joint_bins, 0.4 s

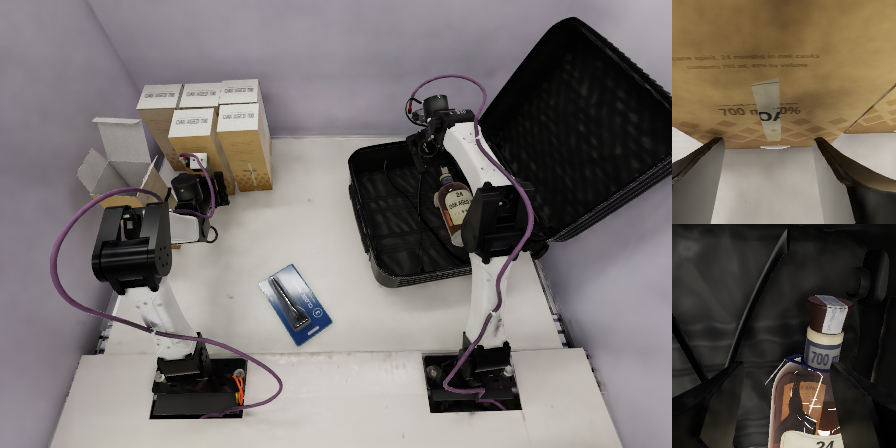R joints 7 131 123 -55 12 -13, 526 -282 127, 48 -14 -87, 23 -93 28, 62. L joints 6 113 50 43 2 1, 502 355 56, 93 7 -35, 7 -100 0, 62. Camera -108 10 852, 52 -2 -85, -1 -100 1

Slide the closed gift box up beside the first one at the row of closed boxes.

127 129 128 128 129 129 166 128 128 128 128 128 128 167
